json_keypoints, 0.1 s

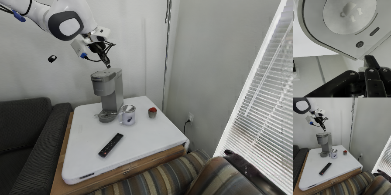R 800 196 347, 51 13 -85, 30 90 32, 1. Camera 338 -370 500, 76 48 -45, 55 -83 3
{"arm": {"points": [739.8, 180.0, 449.2, 797.4, 186.8, 343.6, 803.6, 205.2, 350.2]}}

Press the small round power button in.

{"arm": {"points": [741.5, 182.3, 450.5, 799.8, 189.4, 345.3, 805.9, 207.7, 351.9]}}
